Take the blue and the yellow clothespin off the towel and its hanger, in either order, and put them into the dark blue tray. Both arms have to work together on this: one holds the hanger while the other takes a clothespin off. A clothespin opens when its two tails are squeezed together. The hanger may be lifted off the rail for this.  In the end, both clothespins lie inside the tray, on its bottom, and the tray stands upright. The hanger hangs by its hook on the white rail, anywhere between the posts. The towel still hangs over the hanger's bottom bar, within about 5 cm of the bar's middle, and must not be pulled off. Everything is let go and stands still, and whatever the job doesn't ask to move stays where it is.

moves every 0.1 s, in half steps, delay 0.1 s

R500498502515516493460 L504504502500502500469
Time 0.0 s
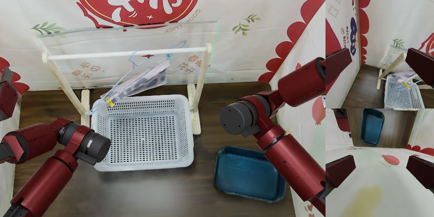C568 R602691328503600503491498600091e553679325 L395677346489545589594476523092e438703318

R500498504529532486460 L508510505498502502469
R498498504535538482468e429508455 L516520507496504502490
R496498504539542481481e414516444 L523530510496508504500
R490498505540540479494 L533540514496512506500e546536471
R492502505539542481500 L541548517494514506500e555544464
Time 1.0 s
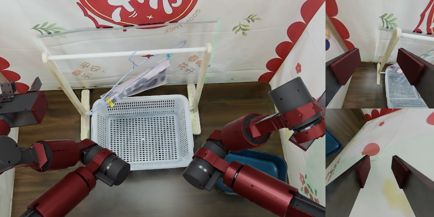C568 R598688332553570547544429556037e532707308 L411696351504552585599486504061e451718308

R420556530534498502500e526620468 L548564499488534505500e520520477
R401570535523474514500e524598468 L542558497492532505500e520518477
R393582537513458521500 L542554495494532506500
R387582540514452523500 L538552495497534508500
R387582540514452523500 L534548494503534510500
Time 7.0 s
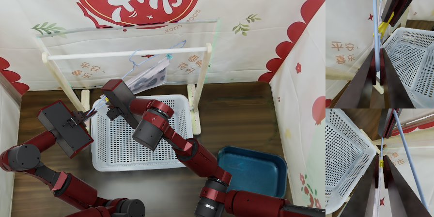C568 R457739355446575537445435553006e537741292 L444745350556553564563523426004e461749275

hold
R505490492
R511480485
R516472479
R516468477
R528474478506498504494
R538482479512498507494
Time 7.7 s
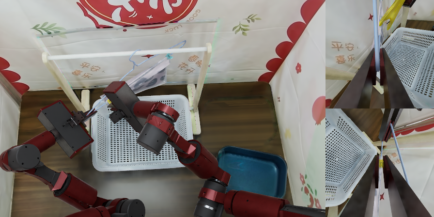C568 R461732349444574538446433551006e541745291 L444745350556553564563523426004e461749275

R576502477525496514494
R608510476536494523494
R626520473538496525494
R630518471540496527494e630624393
R628518471542494527494e634610361
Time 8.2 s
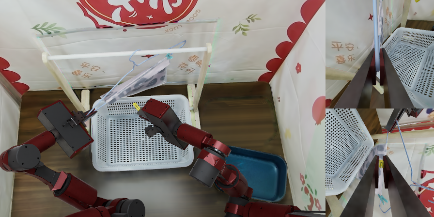C568 R485733344431550553458413527006e562765281 L444745350556553564563523426004e461749275

R633520467540494527494
R629528467537496521494
R625532467533498516494e685532349
R613546466526502506494e658504357
R609558466520506499494
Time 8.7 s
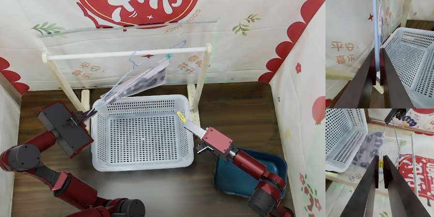C568 R519738336423513562477403492006e604783244 L444745350556553564563523426004e461749275

R599570467513510489494
R588578468507514480494
R580592468500520472494
R576604467495526464494
R573614467489530457494
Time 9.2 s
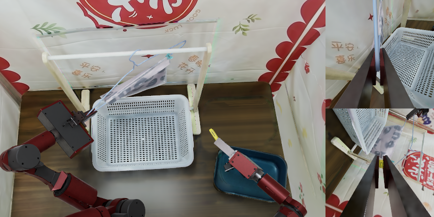C568 R544758328435520573459410488006e625776211 L444745350556553564563523426004e461749275

R569616467487532455494e422464388
R562604470483532455494e404470413
R556590470479530456494
R538546477466526464494
R523510480456524467494
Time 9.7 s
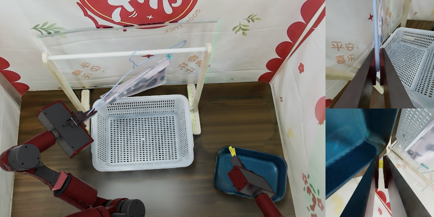C568 R561786319476558578424439521006e596769194 L444745350556553564563523426004e461749275

R515482487452522473494
R507474488450522474494
R503468492450522476494
R501466490450522476494e332450659
R503472490450522476494e372440639
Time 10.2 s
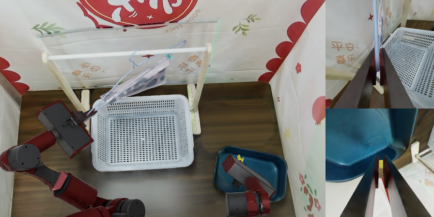C568 R565781315509589544420480557006e553769224 L444745350556553564563523426004e461749275

R500484498473512488494e456478583 Le500500498
R500486496471512486494
R511520489467512484494
R513550491475510486494
R513564493486504493494e529522488
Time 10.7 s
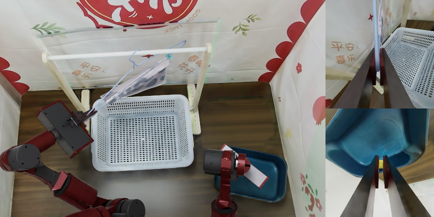C568 R567782313525595516426509567006e539762242 L444745350556553564563523426004e461749275

R508564497e538528473
R506552498
R502538498
R500518500
hold
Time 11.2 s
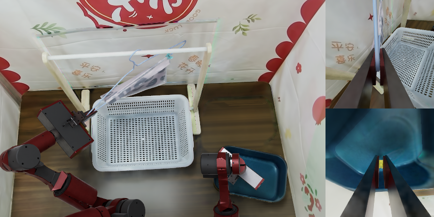C568 R568795312527596512427512567006e545766238 L444745350556553564563523426004e461749275

hold
hold
hold
R500498500500500500532
R500498500500500500532
R500484502500500500514
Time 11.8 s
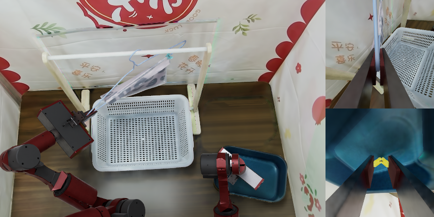C568 R568796312527596512427512567038e544766239 L444745350556553564563523426004e461749275

R498468504
R493438508502502500500
R489416511
R478416523512504503500
R470422534522506506500e489490541
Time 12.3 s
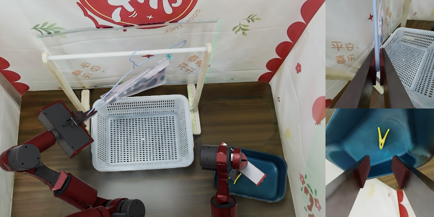C568 R567782314527595514428511568038e541763245 L444745350556553564563523426004e461749275

R452438549539510509500e499502510
R437448562553514512500
R427452569553512516500
R420454577553508516500
R418452582547504517500
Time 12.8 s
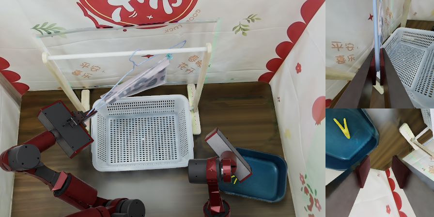C568 R549764332519582553438468572037e539763246 L444745350556553564563523426004e461749275

R418450582539502519500
R414446586537500519500
R416446586535498518500
R416444586535498518500
R418444586535498518500
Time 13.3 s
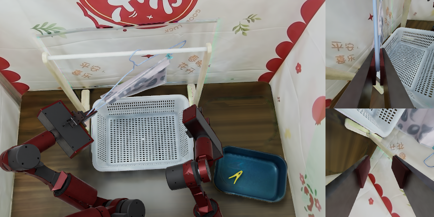C568 R528752353507564577446438557037e540763248 L444745350556553564563523426004e461749275

R424436587533496518500
R430428585529492518500
R442434580523492516500
R454444577517494511500
R467464568510496507500
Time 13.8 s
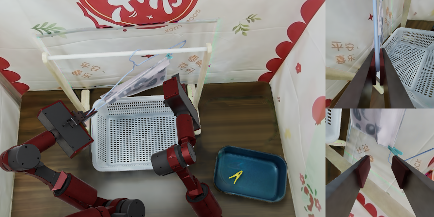C568 R509734377494541591457417534037e539760260 L444745350556553564563523426004e461749275

R476478560506498504500e504484556
R485488547e508490551
R491494535
R495496520
R498498506
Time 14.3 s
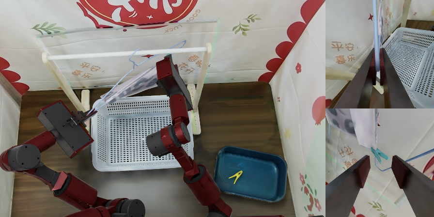C568 R505731388492539592458415532037e539756270 L444745350556553564563523426004e461749275

hold
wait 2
R501502512498500502500
R498506524496498504500
R496510528
R496512528498500502500
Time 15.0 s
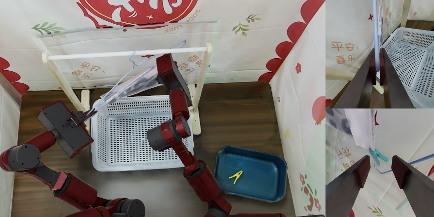C568 R504732391491540591459415533037e539755272 L444745350556553564563523426004e461749275

R498512524e514500525
R501512516e519506521
R508508501500500498495
R511500489500500500495
R511500485500500500484
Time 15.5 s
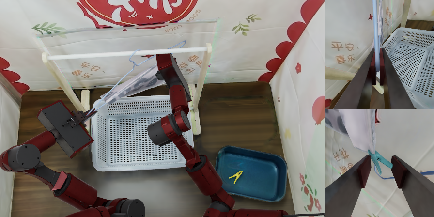C568 R505735395490541591460415534033e541756276 L444745350556553564563523426004e461749275

R511502487500500500485
R509504491500500500484
R507506492500500500487
R504502494500500500487
R502502498500500500491
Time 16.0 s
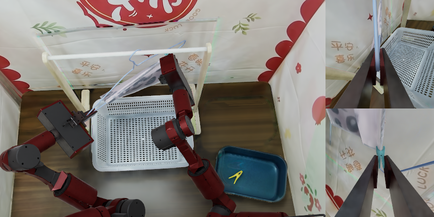C568 R507736392490541591460415534008e542758274 L444745350556553564564523426004e461749275

R500502500500500500494
R500500500500500500494
R500500500500500500494
hold
hold
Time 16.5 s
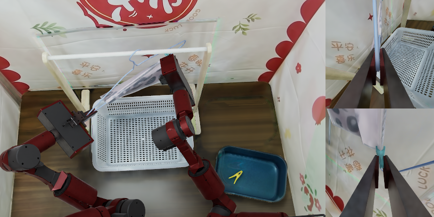C568 R507736392490541591460415534006e542758273 L444745350556553564563523426004e461749275

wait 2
R507492490
R514486479
R518482471
R520480469
R517490461496500498494
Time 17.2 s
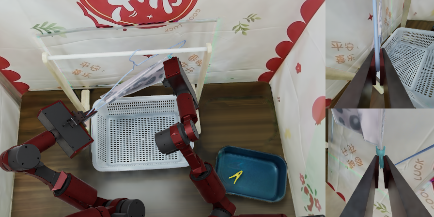C568 R510733387490541591460415534006e542759271 L444745350556553564563523426004e461749275

R513498453494498498494
R509522424486496497494
R507542396478496496494
R524548391472498496494
R540548395470498494494
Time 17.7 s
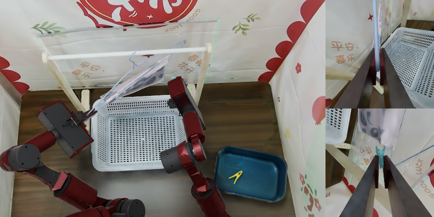C568 R514737368490552585456421543007e540760262 L444745350556553564563523426004e461749275

R567544406468500494494
R590538422468504494494
R601536427466506496494
R607536429466506498494
R603540429466506500494
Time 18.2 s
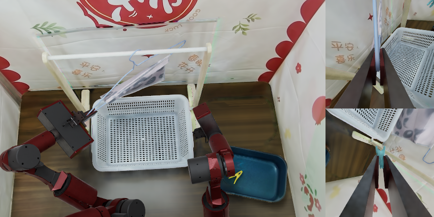C568 R535748345495576565453441565007e537759257 L444745350556553564563523426004e461749275

R603546427464508503494e509496543
R597550427461508507494e519500549
R594554424461508509494
R589556426463508513494
R590562424461510515494
